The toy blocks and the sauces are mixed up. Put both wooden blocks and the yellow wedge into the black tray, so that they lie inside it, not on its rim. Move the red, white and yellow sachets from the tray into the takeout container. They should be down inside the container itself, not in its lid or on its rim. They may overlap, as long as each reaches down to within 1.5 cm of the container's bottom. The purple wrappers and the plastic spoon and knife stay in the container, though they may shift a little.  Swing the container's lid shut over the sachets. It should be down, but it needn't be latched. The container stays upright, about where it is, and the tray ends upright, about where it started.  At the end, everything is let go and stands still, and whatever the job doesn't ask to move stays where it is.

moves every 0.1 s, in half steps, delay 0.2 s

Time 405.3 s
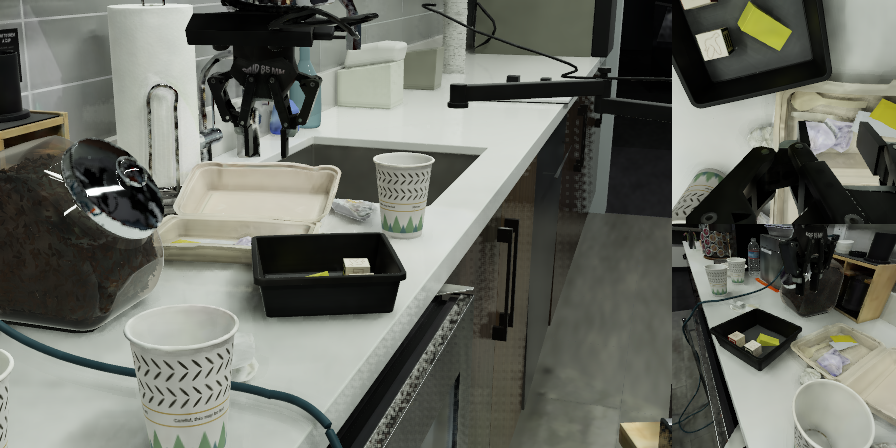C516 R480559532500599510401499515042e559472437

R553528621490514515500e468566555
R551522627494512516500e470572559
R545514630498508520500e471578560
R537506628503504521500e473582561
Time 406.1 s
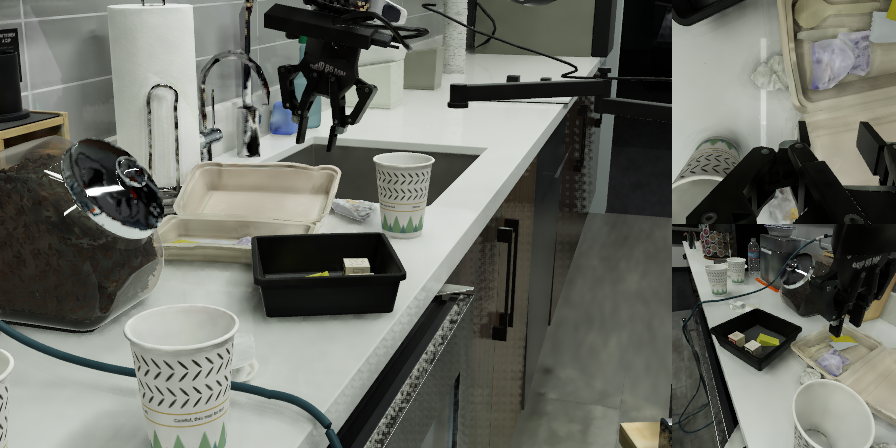C516 R493561563480598504407480531042e552488449

R489496586518478513500e494582553
R482500572518474510500e498578551
R480506559517474507500e502572547
R481510549514474505500e507564543
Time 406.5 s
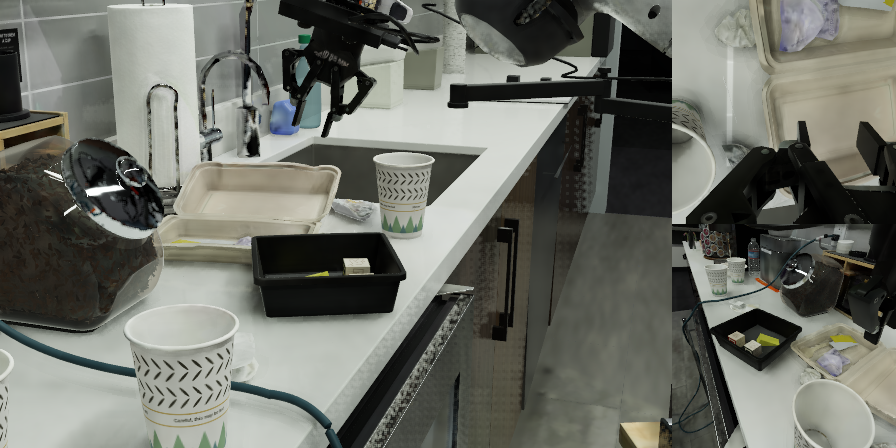C516 R490558575469595508408468523042e549498455

R486512541513476503500e510554540
R495512536510480501500e512542535
R506510532508486499500e515528529
R519506530506492500500e514516523
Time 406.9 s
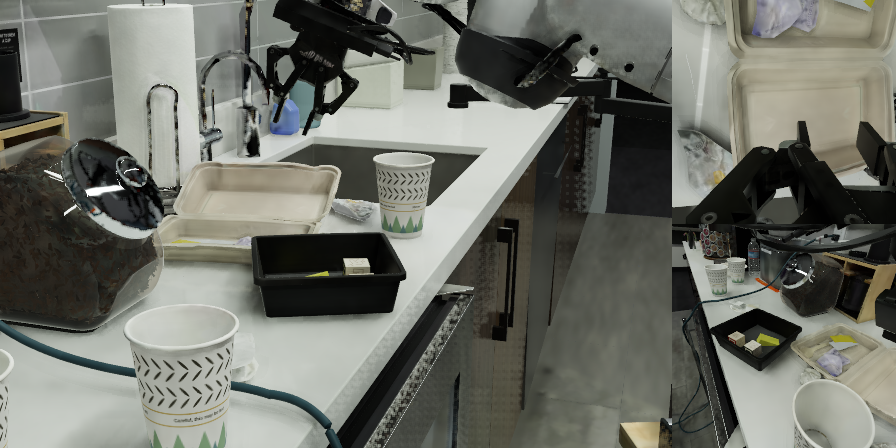C516 R483558578464593510408463509042e548506458

R526502528
R529498528
R530498526
R530498526
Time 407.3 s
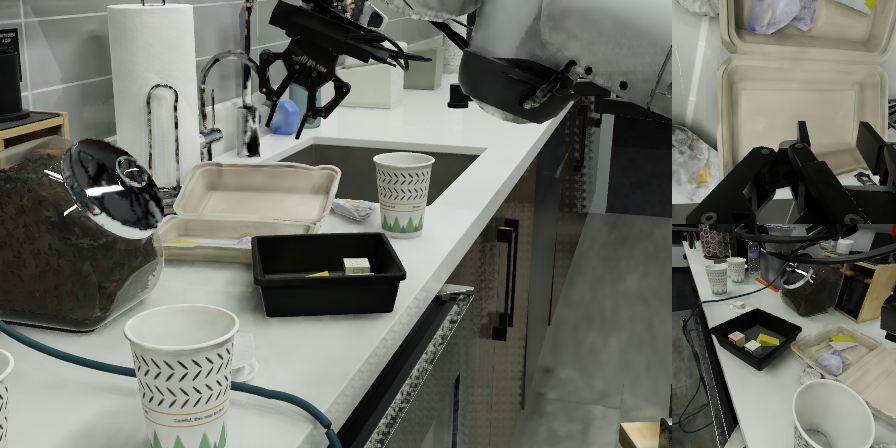C516 R481559578463593510407463504042e548509460

R527500524
R518500516
R505500507
R496502499
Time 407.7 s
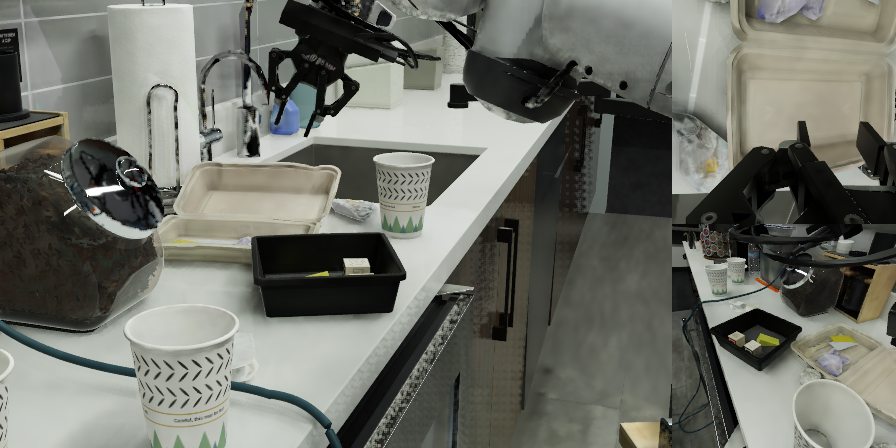C516 R485559581463592511407463504042e549509461

R491502495
R494502495
R497500497
hold
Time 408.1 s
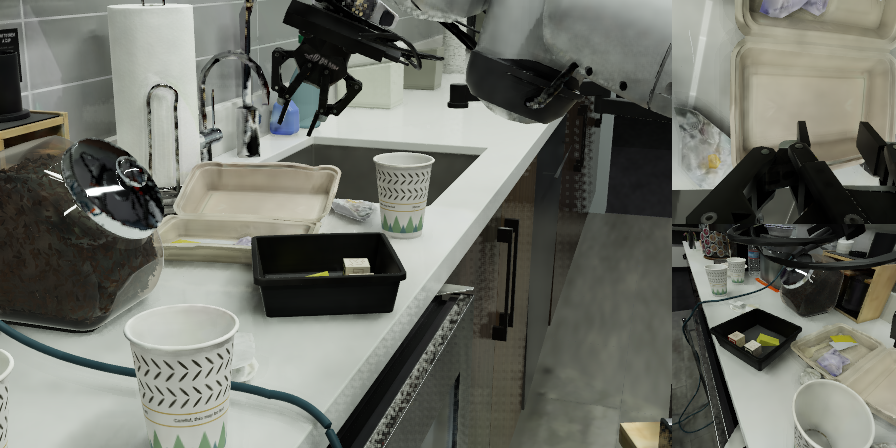C516 R485559582463592511407463503042e550509463

hold
R508504507
R517510517
R541524544497502500494
R564536570497500500494
R576558580497498500494
R579576580
R560592553
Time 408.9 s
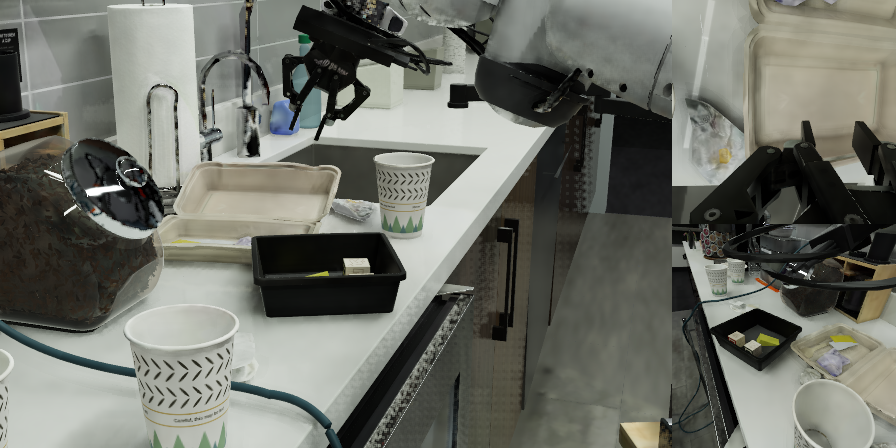C516 R490562587463592511407463504035e553512466

R537602525
R509594508
R489584504
R482564505
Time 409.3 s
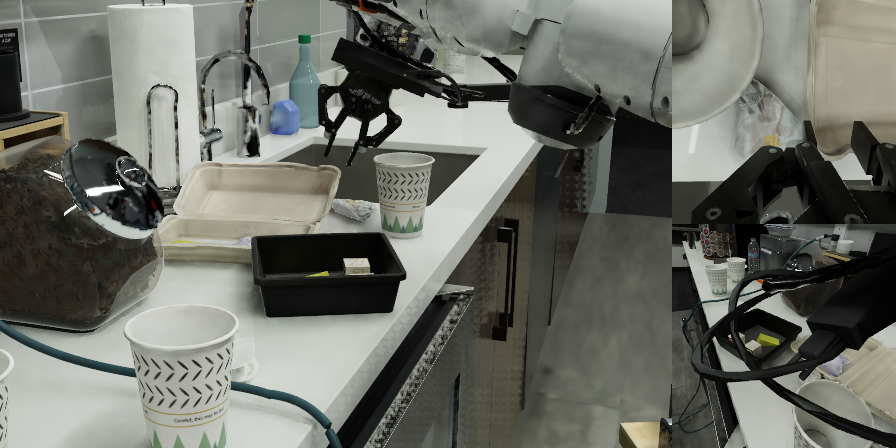C516 R501575595463593508407463505034e562518475

R484550510
R491528511
R495512512
R498502511
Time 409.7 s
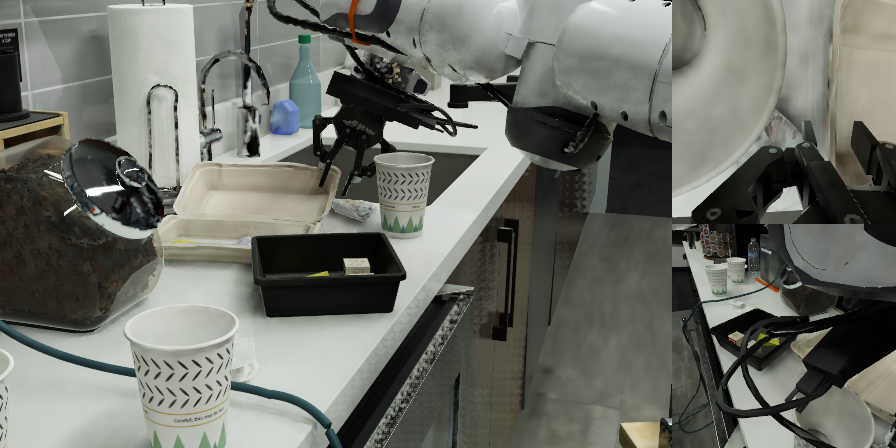C516 R499585594464593507407463504034e561523475

R499498513
R501498511504500501466
R501498511503500503466
R501500508503500503470
